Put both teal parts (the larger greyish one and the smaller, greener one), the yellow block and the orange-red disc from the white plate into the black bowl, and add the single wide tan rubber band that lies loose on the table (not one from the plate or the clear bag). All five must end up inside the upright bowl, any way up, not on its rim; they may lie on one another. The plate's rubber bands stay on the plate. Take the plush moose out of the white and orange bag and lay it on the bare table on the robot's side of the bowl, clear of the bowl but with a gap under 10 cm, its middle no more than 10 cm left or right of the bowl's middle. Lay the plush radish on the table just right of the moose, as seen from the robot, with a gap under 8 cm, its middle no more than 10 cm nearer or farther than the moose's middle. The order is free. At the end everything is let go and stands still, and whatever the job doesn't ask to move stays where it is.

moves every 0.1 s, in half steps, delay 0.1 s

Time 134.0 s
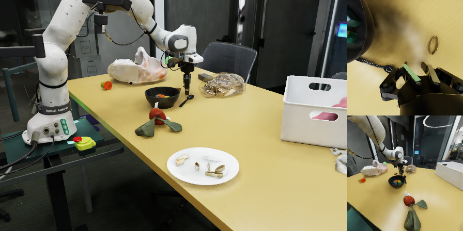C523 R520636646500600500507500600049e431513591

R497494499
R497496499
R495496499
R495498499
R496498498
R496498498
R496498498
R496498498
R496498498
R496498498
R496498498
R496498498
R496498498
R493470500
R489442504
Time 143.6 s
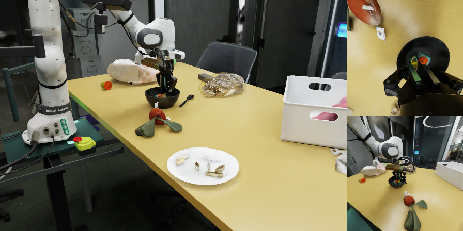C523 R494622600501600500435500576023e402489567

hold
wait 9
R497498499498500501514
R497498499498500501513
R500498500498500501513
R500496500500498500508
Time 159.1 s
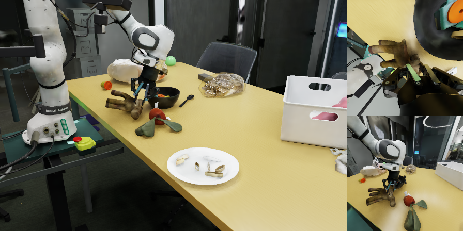C523 R463624576461591485591535478032e397487564

R507502489502494492490
R507502489502494492490
R503500489500494493490
R499498491501496495490
R497496495
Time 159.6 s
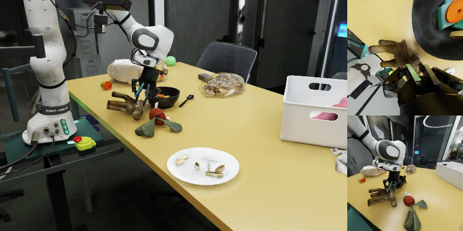C523 R464625575464592485593533481032e397487563

R496496498
R497496499
hold
hold
hold
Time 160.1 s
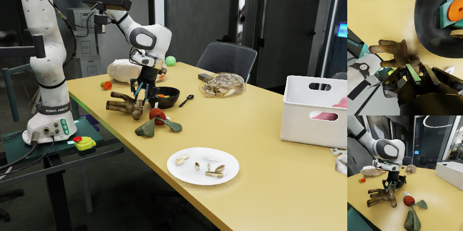C523 R463624575466593485593531481032e395487563

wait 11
R504500502
R504500502
R504498502
R504498502500500500526
R503498501500500500526
R503498501500500500526
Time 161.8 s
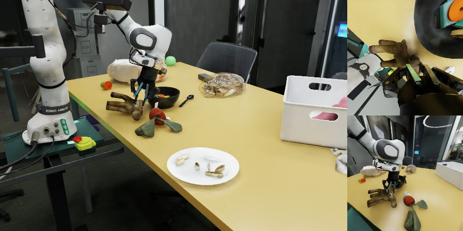C523 R464624575466593485593531481037e395487563

R500498500498500501520
R498500501498500501511
R497500499
R497474499
R497450499
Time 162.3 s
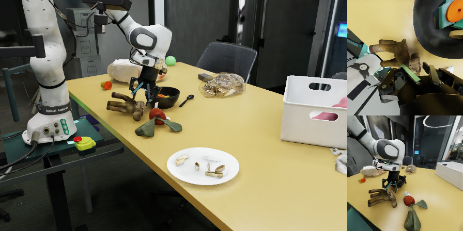C523 R464624575466593485593531481058e394487563

R497412499
R495382499
R492346498
R488322500
R487330501
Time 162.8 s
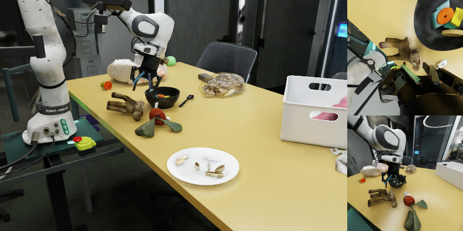C523 R466606575465592483593532480058e387486562

R485348502
R483402503
R483448503506500503500
R484482505505500504500
R486498504506500506500
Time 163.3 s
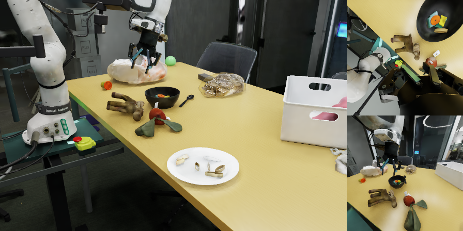C523 R465587574467593483594529480058e377485560

R487500505506500506500
R487500505506500506500
R491500505505500504500
R495498503
hold
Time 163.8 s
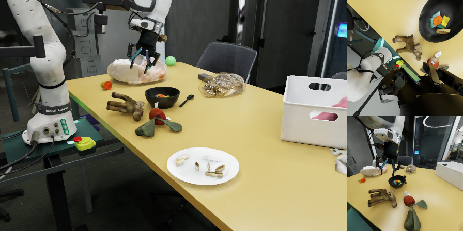C523 R464587575465592484593532481058e377485560

hold
hold
hold
hold
hold
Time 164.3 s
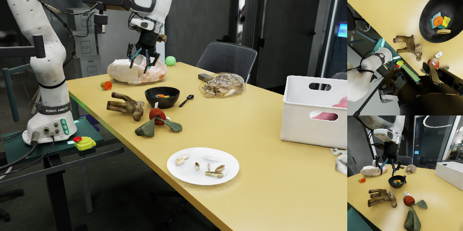C523 R464587575465592485593532481058e377485560

hold
hold
hold
hold
hold
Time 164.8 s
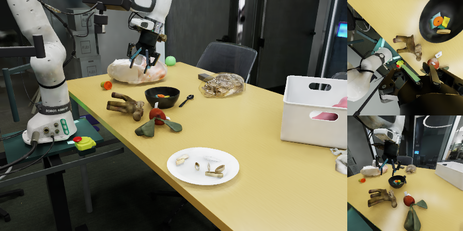C523 R464587575465592485593532481058e377485560

hold
hold
hold
hold
hold
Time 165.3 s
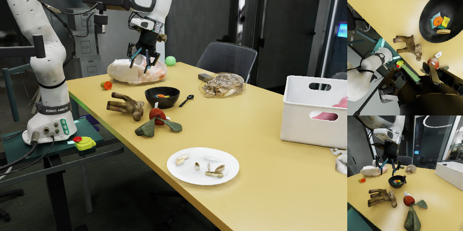C523 R464587575465592485593532481058e377485560

done
